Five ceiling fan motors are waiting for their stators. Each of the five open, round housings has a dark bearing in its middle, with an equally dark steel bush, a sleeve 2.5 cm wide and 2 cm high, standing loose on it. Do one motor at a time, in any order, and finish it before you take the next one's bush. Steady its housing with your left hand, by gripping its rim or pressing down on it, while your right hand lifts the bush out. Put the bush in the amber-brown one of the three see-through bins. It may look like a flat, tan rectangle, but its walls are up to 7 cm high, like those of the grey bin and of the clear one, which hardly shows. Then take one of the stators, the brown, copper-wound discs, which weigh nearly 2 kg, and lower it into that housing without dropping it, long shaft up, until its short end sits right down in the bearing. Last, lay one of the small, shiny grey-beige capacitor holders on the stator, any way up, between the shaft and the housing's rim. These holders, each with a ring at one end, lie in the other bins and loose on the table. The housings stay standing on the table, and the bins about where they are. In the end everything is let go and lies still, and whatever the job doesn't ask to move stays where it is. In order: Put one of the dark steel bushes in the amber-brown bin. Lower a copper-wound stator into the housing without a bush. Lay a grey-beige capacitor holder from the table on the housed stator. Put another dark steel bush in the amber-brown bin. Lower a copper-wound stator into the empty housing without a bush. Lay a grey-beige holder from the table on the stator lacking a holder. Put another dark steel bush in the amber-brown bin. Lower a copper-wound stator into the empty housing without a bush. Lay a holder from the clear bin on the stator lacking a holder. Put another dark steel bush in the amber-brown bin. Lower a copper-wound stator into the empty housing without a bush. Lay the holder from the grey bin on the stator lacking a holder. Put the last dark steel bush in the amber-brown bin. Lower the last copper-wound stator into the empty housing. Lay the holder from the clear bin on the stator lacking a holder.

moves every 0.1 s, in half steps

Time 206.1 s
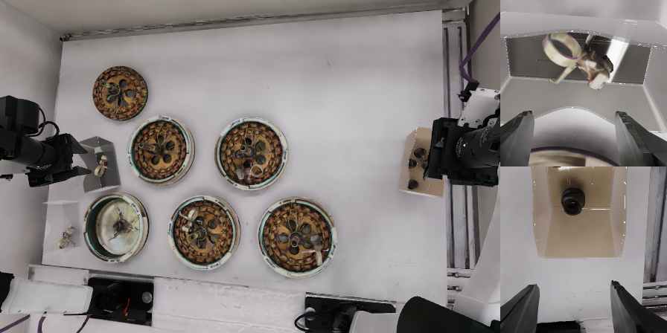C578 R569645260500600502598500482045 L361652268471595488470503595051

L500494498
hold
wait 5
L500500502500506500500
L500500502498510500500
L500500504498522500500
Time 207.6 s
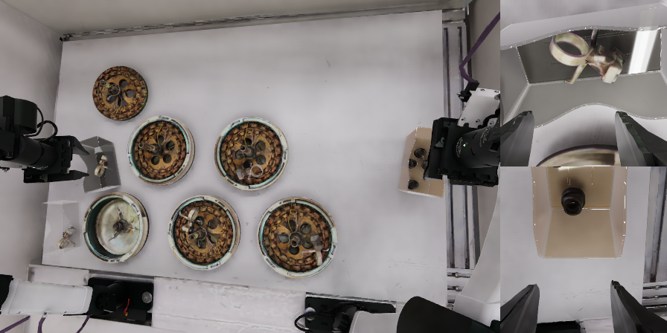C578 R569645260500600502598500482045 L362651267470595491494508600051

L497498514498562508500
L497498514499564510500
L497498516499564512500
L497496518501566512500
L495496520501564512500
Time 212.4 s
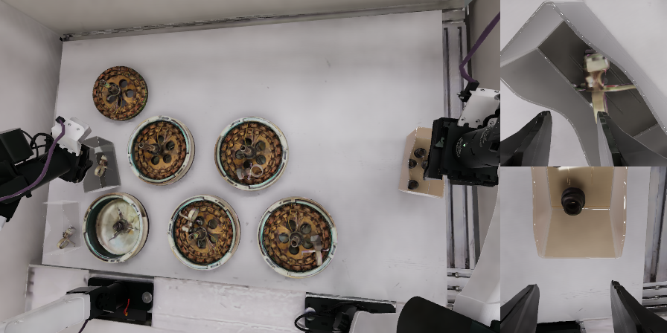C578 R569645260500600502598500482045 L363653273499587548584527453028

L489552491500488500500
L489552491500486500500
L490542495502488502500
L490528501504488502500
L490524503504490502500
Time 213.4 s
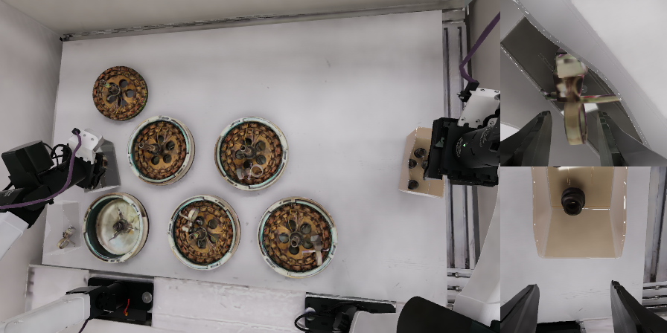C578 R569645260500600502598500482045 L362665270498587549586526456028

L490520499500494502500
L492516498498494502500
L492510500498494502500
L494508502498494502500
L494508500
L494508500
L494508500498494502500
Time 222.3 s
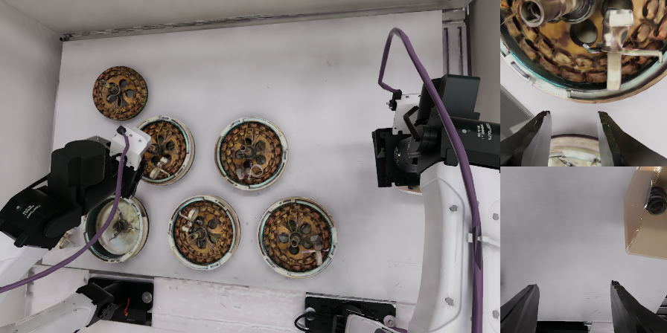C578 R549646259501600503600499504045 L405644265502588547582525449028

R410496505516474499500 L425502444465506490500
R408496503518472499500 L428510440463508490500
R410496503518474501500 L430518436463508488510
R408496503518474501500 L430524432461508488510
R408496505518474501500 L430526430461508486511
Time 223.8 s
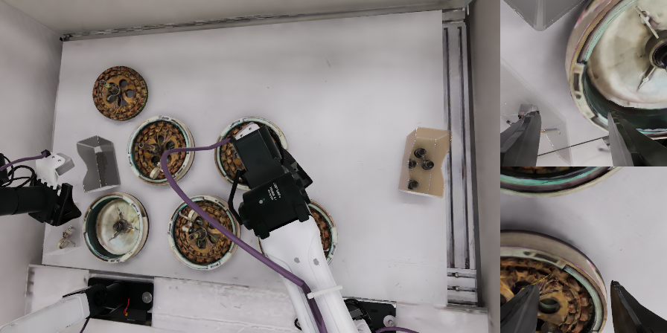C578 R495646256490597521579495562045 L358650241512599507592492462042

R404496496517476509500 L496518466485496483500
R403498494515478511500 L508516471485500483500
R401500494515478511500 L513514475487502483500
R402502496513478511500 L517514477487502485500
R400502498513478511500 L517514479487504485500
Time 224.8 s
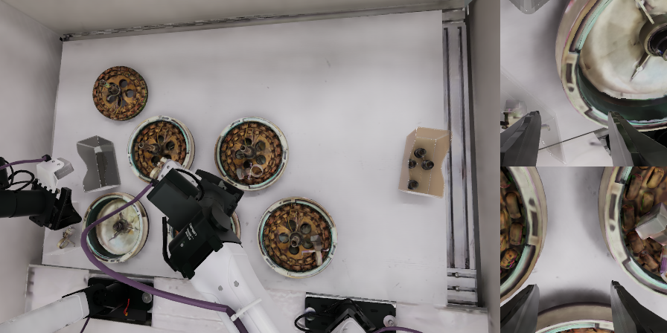C578 R461647248474593525554492584045 L357652237518598502592484464042

R388492500513482517500 L504502496
R388492498513484517500
R386492497513484517500
R385490495513484517500
R385490493513484517500
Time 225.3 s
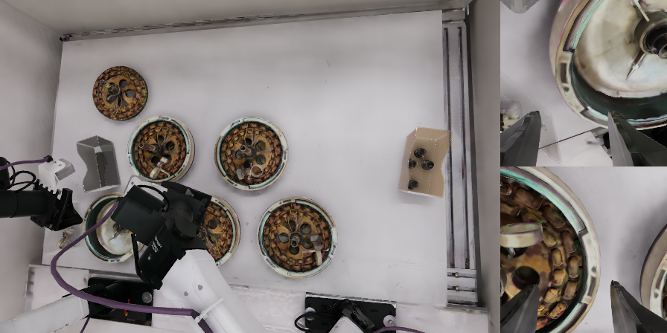C578 R441648244465590525541491591045 L358653236519598500592482464042

R385490491511486517500
R387490490511486517500
R387490490511488517500
R387490488511488517500
R387490486511488519500
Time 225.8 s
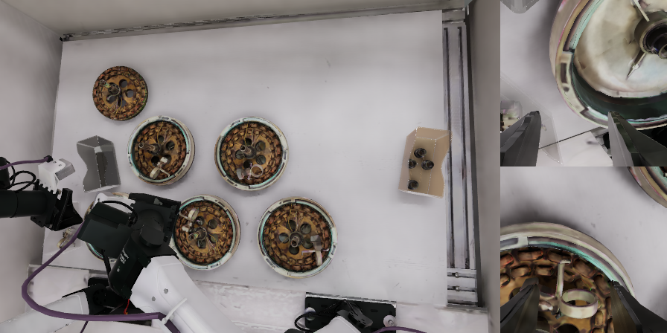C578 R426648240458588524532490594045 L358653236519598500592482464042

R387490484511488519500
R389492482511490519500
R387492482509490520500
R387492482509490520500
R387492482509490520500
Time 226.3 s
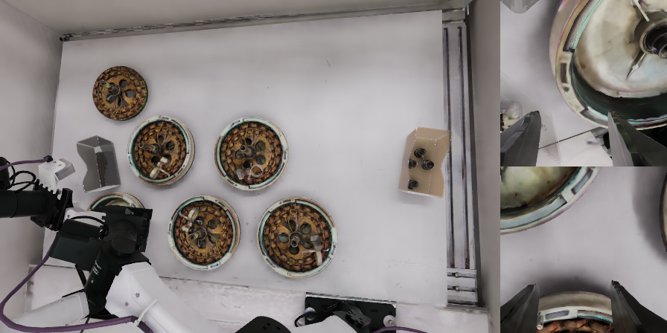C578 R408649235450584522524489596045 L358653236519598500592482464042

R389494480509492518500
R395494478507492518500
R419494485507496514500
R433498486505496510500
R441498489502498508500
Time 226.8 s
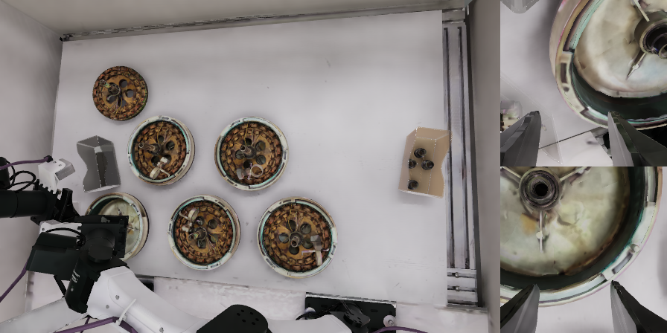C578 R392649230443580521518487598045 L358653236519598500592482464042

R443500491502498506500
R455504491
R465510486
R471510488500500502500
R471508490
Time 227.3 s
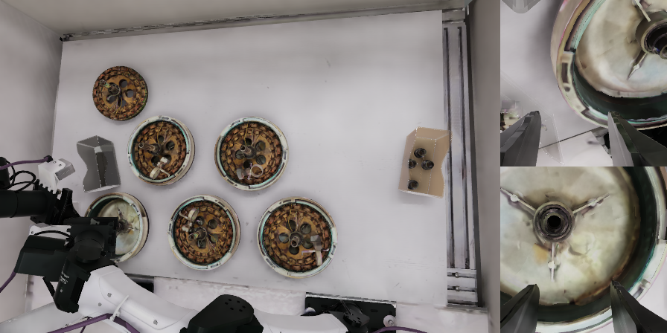C578 R385650229442579520516487598045 L358653236519598500592482464042

R472506494502500504500
R470504494
R469506492
R471508492502500504500
R477508491
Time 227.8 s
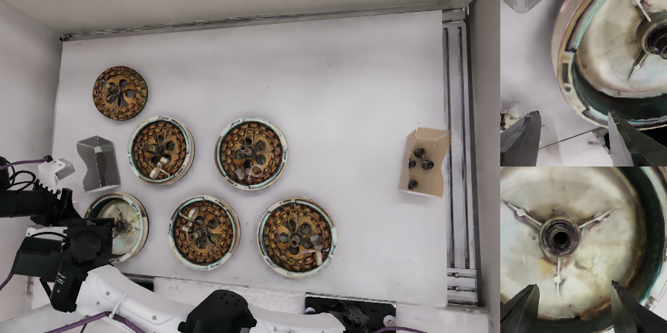C578 R382651228441579519515487598045 L357653236519598500592482464042

R484506493
R486500497
R484498499
R484498499
R484498499
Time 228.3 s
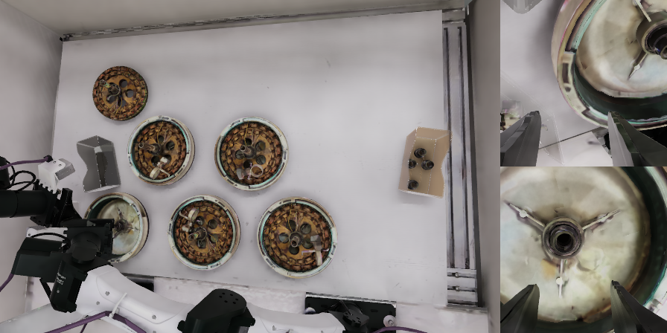C578 R381652228442579519514486598045 L357653236519598500592482464042

R486500499
R490500499
R490498501
R492494502
R492492504
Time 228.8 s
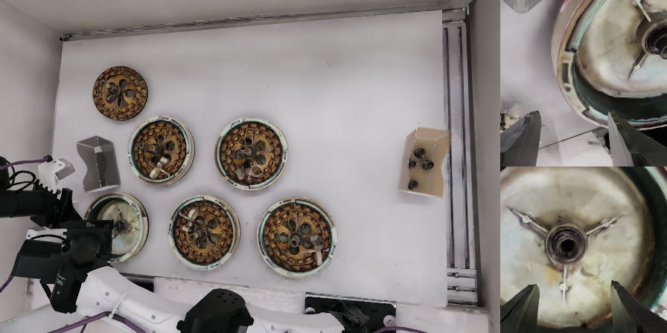C578 R380652227441578520515486598045 L357653236519598500592482464042

R496494502
R498496502
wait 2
R504502500
R504502500
R504502500
R504502500
hold
R504502500
R504502500
R500508500 L498506500
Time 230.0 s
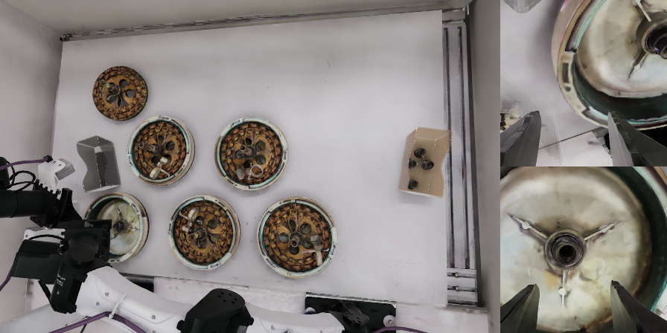C578 R379652227440577520515486598045 L357653236519598500592482464042

R496510500 L496514498
R490524501 L496534498
R484538503 L496550500
R484538501 L494542504
R482546503 L494540508
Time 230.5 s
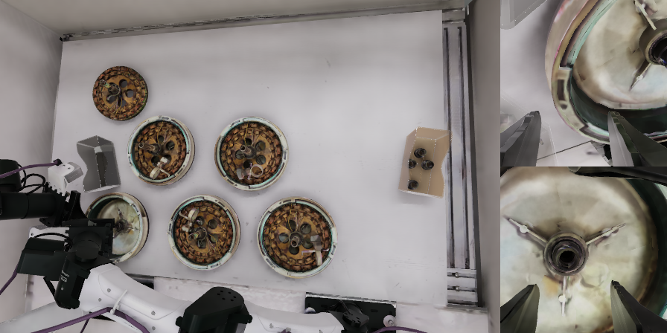C578 R379656228441578520515486598045 L358658235519598500592482464042

R482542503 L493536512
R480536503 L496540508
R482532503 L496534506
R486532501 L496528506
R488534501 L496524504
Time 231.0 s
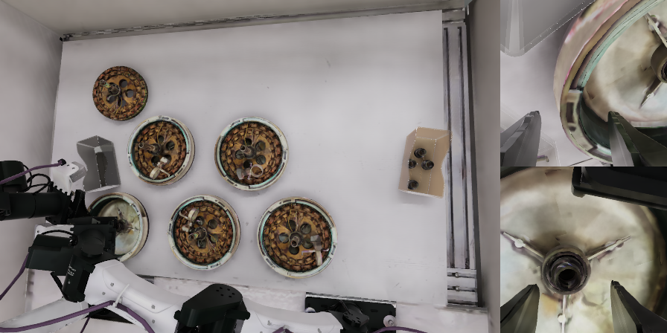C578 R377660228440577520515486598045 L358662236518598503592484464042

R490536501 L498524502
R490538501 L500524500
R494536498 L500522500
R494534498 L500520500
R494530498 L500516500
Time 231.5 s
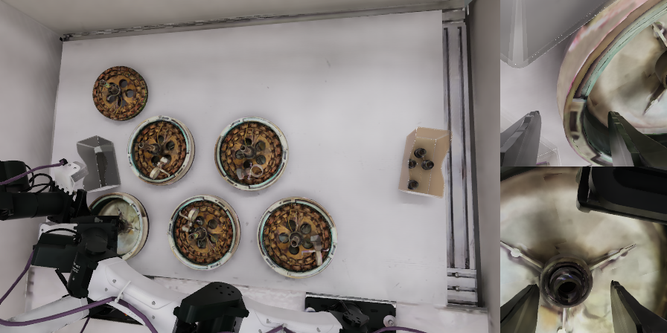C578 R376663229440577521515486598045 L358663236518598503592484464042

R494524498 L500516498496500496500
R496522498 L500516498494500496500
R498522498 L500516498494500496500
R498520498 L500512498
R498520498 L500506500
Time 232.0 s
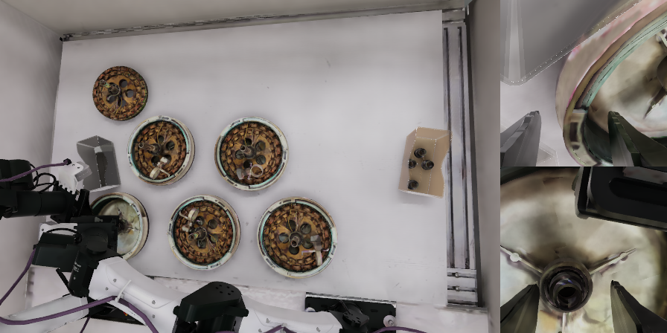C578 R375663229439577521516486598045 L358665236519598500592482464042

R500522496
R500520496498498496460 L498498502502500500460
R500512498498498498460 L498496502502500500460
R500504496498498498466 L500496502502500500472
R500500498498498500478 L502496500502498498483
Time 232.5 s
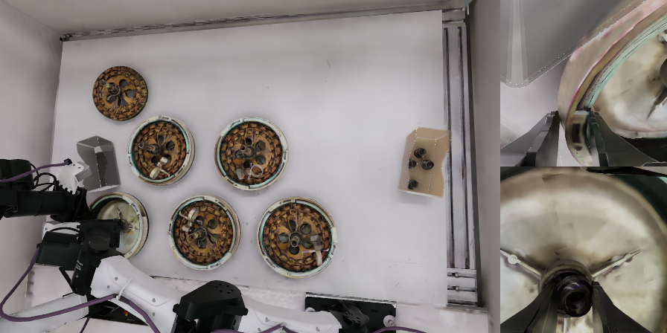C578 R375666229440577520515486598022 L357665236518598500591483463019

R500500498500498498478 L502496500502498498483
R500500498498498498478 L502496500502498498482
L502496500
L502496500
R504500496 L502496500
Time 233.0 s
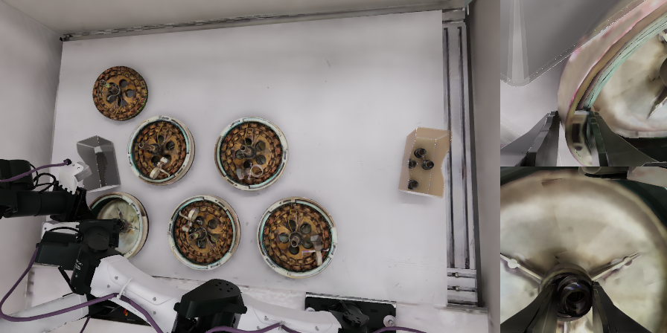C578 R375666229440577521516486598022 L357665236519598500591483464019

R504500498 L502496500
R504500498 L502496502
R504500498 L502496502
R504500498 L502496502
L502496502
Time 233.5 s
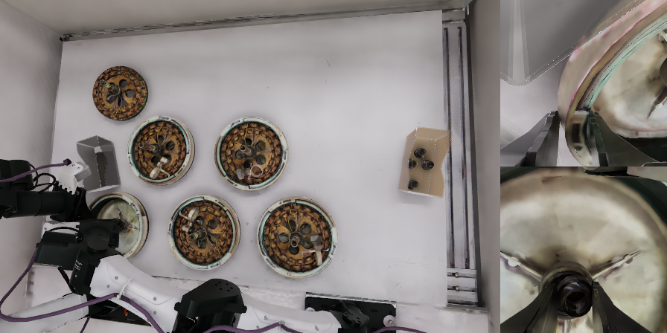C578 R375666229441578520515486598022 L357665236519598500592482464019

L502496502
L502496502
L502496500
R508490498 L502496502
R514482495 L502496500
R522468493 L502496502
R529454490
R538428492
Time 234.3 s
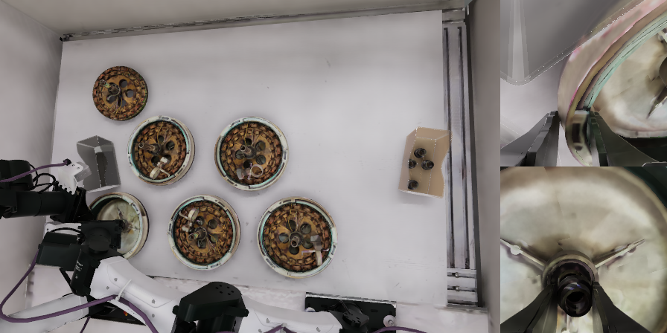C578 R377666228442579520515487598022 L357665236519598501592482464019

R540400496
R536380500502502508490
R547366511505500512490
R557366519505498514490
R567376522505496514490
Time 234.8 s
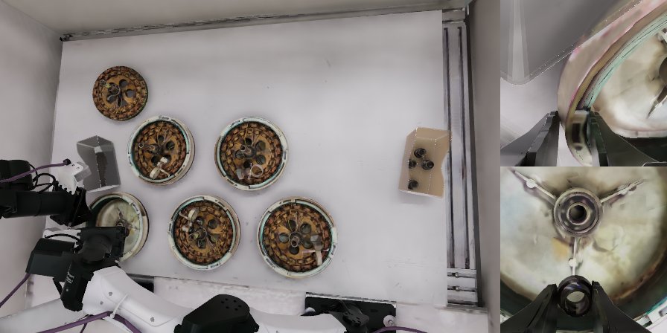C578 R386658225447583517513489599022 L357665236519598501592482464019

R574394532505494514490
R578412536505492514490
R576424532505490514490
R572430530505488516490
R570432528507486516490
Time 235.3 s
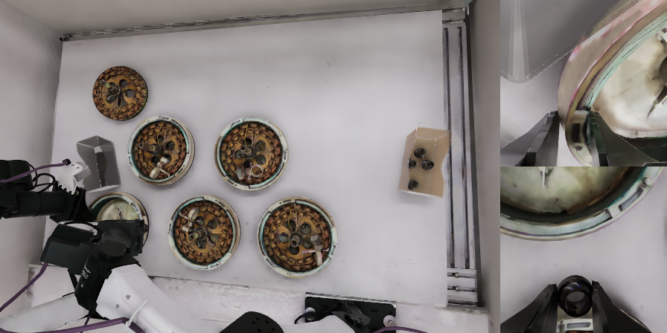C578 R404650229450586512510491599022 L357665236519598501592483464019

R570434526507486516490
R572438528507486516490 L502488500500500500522
R574444528507486516490 L502478500500500500522
R576450526507486516490 L500470500500500500521
R578456526507488514490 L496464506
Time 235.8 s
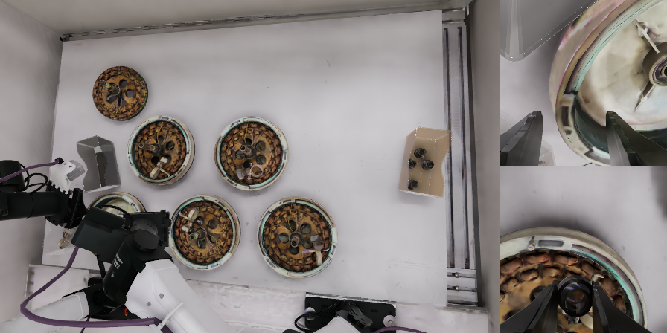C578 R423646234450587507503494600022 L359660237522597505592482464040

R577460524507488514490 L495464510492504506500
R575462524507488514490 L495460516492504506500
R579466521507488512490 L500468536496502508500
R581468521507490510490 L507480552500500508500
R583474517506490508490 L512490565503498510500
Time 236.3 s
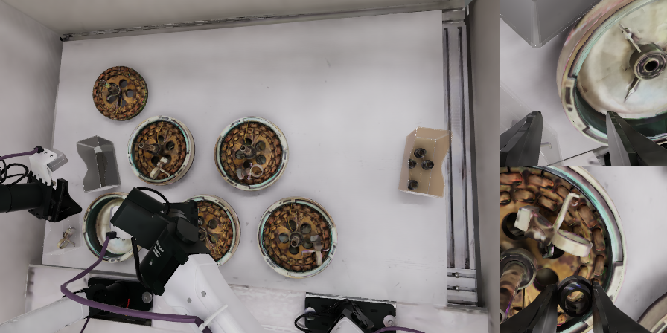C578 R439645238450586505500495600022 L360648245521597512592485464040

R587476515504492506490 L510502578505494510500
R591480513504492506490 L509512586507490510500
R591482513504492504490 L505516590509488512500
R593484513504494504490 L504518600511486513505
R591484511504494504490 L502518608515484515505
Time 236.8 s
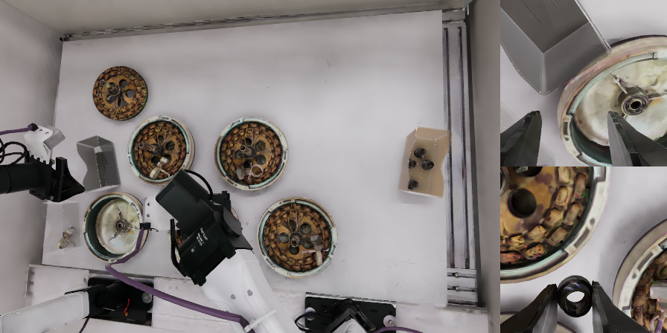C578 R457644243451587504500495600022 L366644258520596521594487468043

R591488509502494504490 L500522612517482517500
R591490509502496502490 L499524614517480519505
R591490507 L495526616517478521505
R590492505502498502490 L493524621519478523500
R590492505502498502490 L491526623519478523500
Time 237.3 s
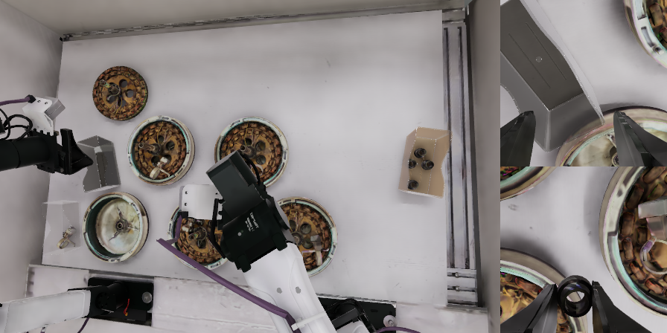C578 R473644246453588504502497600022 L370642273517593532596491474049

R590492505502500500490 L491526623519476525500
R588494503502500500490 L491526625521476525500
R590498501500502500490 L491526625522474527500
R592498501500504500490 L491524625522474527500
R590496501500504500490 L491522627524472527500
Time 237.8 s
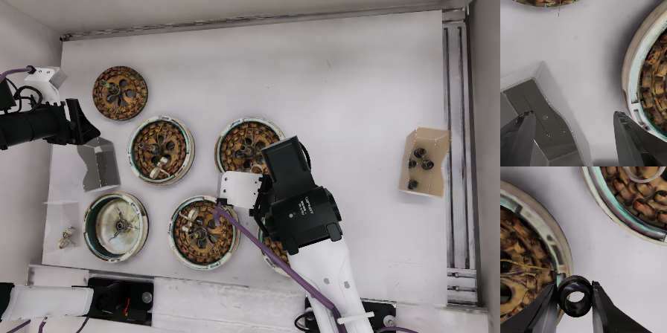C578 R493644251456590506508498600022 L375640292508589544599499485049

R588496501502504500490 L491524627524472527500
R586496499502504500490 L491524625522472529500
R584496501502506500490 L491524625522472529500
R586496503500506500490 L489526615518476527500
R586496505500506500490 L486528601513480523500
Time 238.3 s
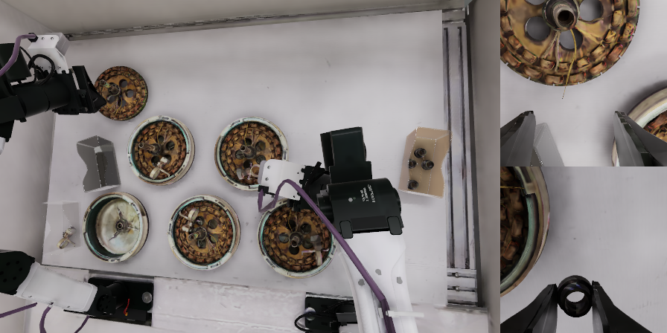C578 R511645253459591508516499599022 L379638309498584554600506494049

R585496509500506500490 L485530589509484522500
R583498515500506500490 L482534567505486520500
R583498517502506500490 L483540547499488520500
R583498517502506498490 L484544533497490518500
R585498517500506498490 L482544529497492518500
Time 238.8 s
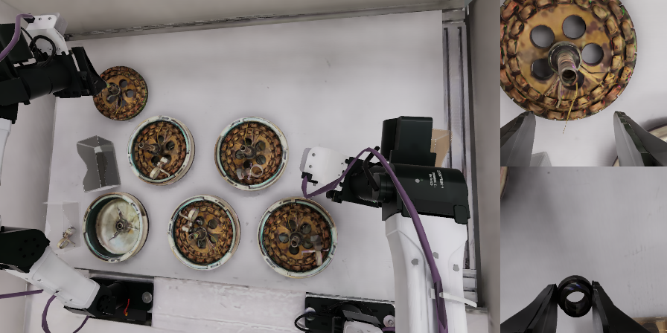C578 R527646256461592509524500597022 L379637318496582557600507498049

R587498517500506498490 L481546525497492518500
R589500517500506496490 L479546523497492518500
R591504513500506494490 L479546525497492518500
R591506511498504494490 L479546525499492518500
R591506511498504494490 L479546525499492518500
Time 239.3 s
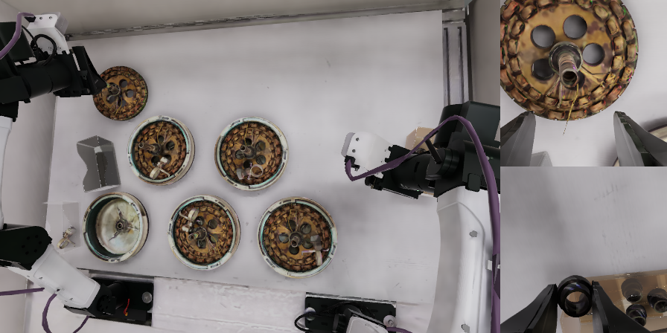C578 R546647261462592511531501595022 L379638318495582556600508498049

R593512511498508494490 L481544523499492518500
R593514511498512494490 L483532519501494514500
R589516509498512496490 L485514513503494512500
R583530509500514496490 L486498507504496508500
R575546508500514496490 L490492503502498506500
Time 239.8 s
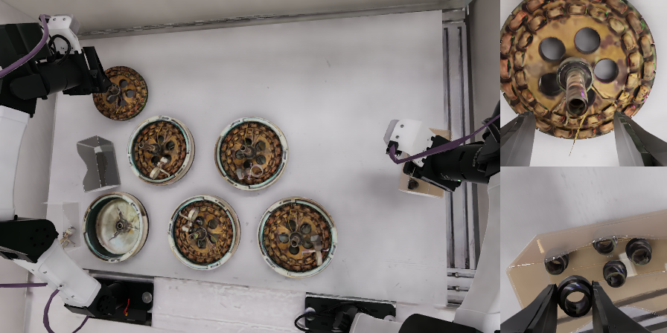C578 R562652263464592513540503592022 L377643321487582556599514501049

R560548505500512496490 L496496496
R543552508504506496490 L498496494
R524554507504502496490 L500496494
R512550503504500496490 L502498494
R506550498 L502498496
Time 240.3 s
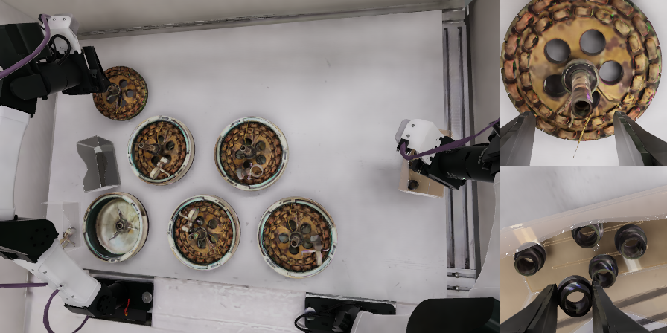C578 R568660265465593515543502590022 L376643321486581556599516502049

R506542496 L502498496
R506532496 L502498496
R504522494 L502496496
R504516492 L502496496
R501512490500500498514 L502496498
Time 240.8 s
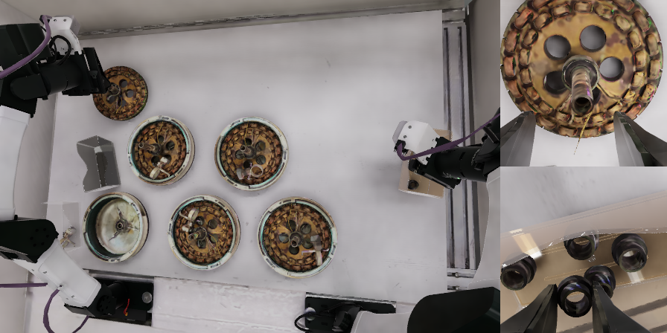C578 R569665265466593515543501590022 L376643320486582555599516501049

R501508490498500498512 L502494500
R501506488498500498511 L502494502
R501504488 L502494502
R501494488 L502494502
R501482488 L502494502
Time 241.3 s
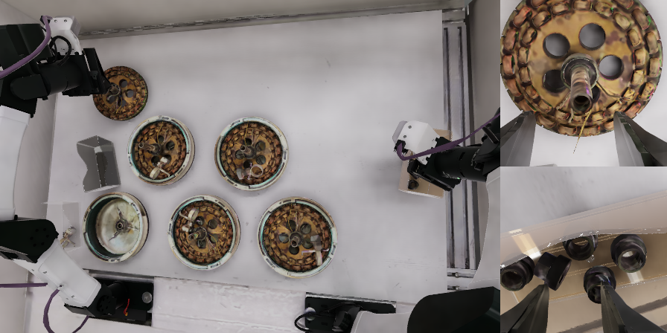C578 R569665266466593516543501590033 L377643320486582555599516501049

R501452488 L502494504
R501424490 L500494502
R504412494 L500494502
R494412492502512500500 L500496502
R481416485502522504500 L500496502
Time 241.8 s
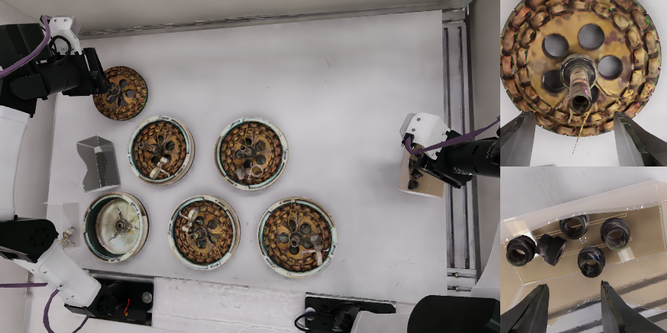C578 R569657266466593515545502589033 L377643320487582555599515501049

R463420484504536508500 L500496502
R452416495511546511500 L500496502
R438422502515552513510 L500496502
R422440504515554517510 L500496502
R412460509515554519510 L500496502
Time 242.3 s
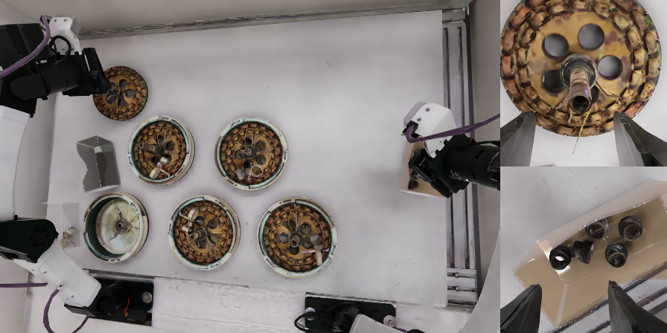C578 R561646265467591526565502576043 L377643320487582555599515501049

R417468515517554517500 L500496502
R441474517517544513500 L500496502
R451472519519538511500 L500496502
R459472520521534509500
R459478516519530509500
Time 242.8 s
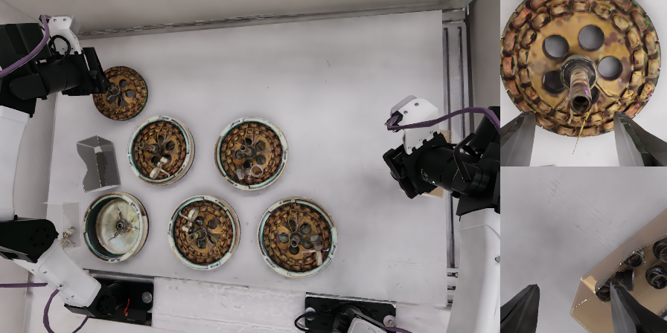C578 R550644265469588537581504559045 L377643320487582555599515501049

R459476514518526507500
R467476516516522505500
R475478513516520503500
R479480511514514501500
R482484509512508499500
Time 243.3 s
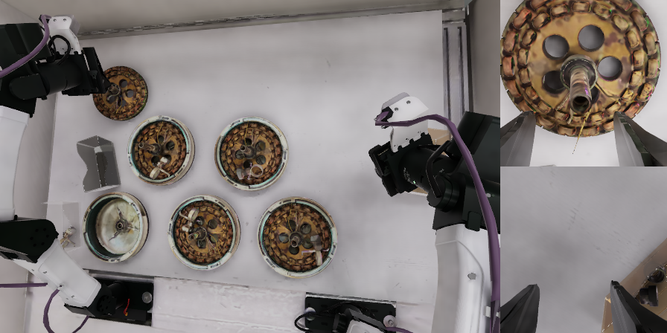C578 R544642267470585543586504551045 L377643320487582555599515501049

R484482507510504499500
R488484507510502497500
R492486504510502497500
R496486504510502497500
R498486504510502495500
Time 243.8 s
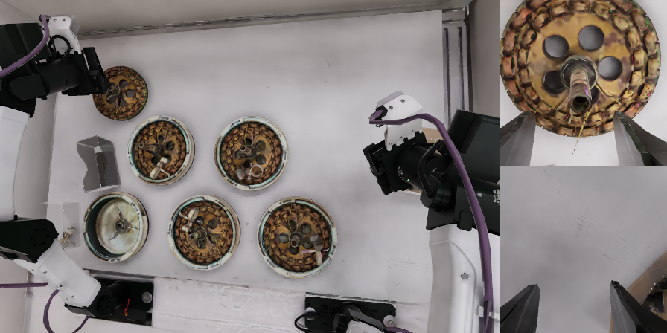C578 R542642267469585543586505551045 L377643321487582555599515501049

R500486502510504495500
R500486502510504495500
R500486502510504495500
R502486502508502498500
R502490504506502498500
R502498504
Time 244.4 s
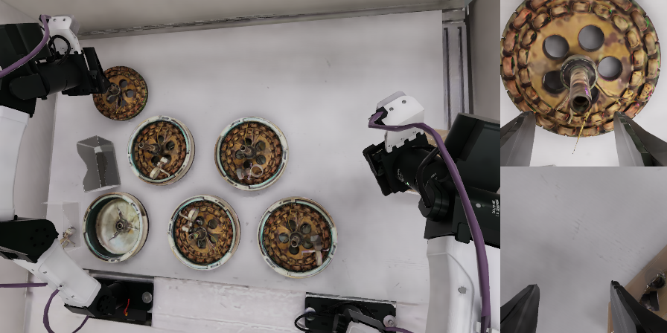C578 R542640268471583547586501551045 L377643321487582555599515501049

R502504502
R500504500
R500504498
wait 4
L498502500
L498506500
L494516502504500500500
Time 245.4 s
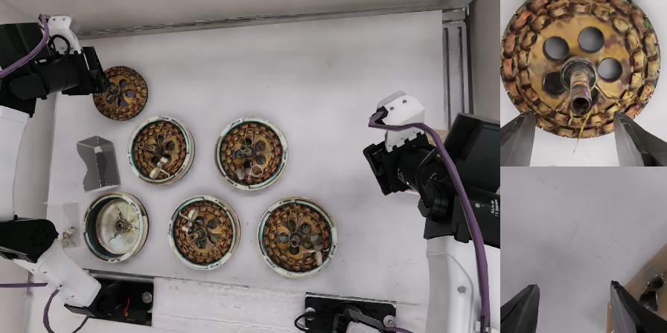C578 R542640268472583548587501550045 L377643321487582556599515501049

L492526502506500500500
L492540502508500500500
L494540506512500499500
L497526510514500499500
L497518514512500499500
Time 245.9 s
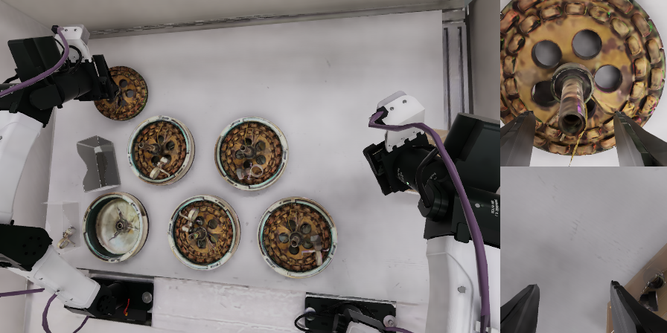C578 R542640268472583548587501550045 L377650321487580559599515502049

L495512516510500499500
L495514510506500500500
L494520502
L494528496
L494532496
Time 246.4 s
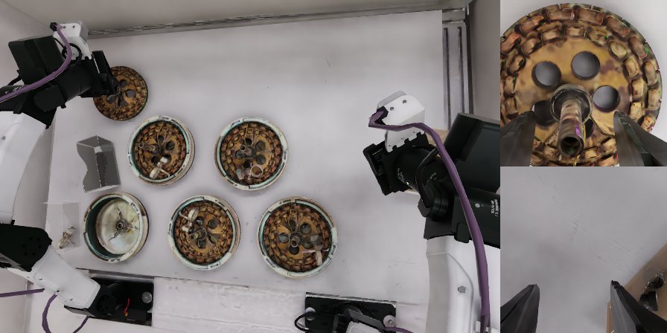C578 R542640268472583548587501550045 L377650324487576563599514502049

L494536494
L494538492494502500500
L494540492494502500500
L493538490492502500500
L493534490492500500500
